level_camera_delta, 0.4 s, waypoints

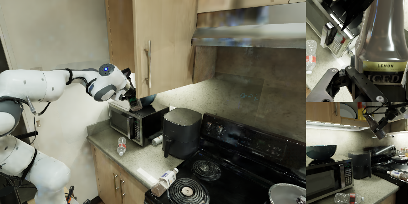R -116 347 1003, 25 63 73, 93 -38 1, 64. Camera 852, 0 35 94, 100 0 0

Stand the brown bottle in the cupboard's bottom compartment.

R513412537515507506461
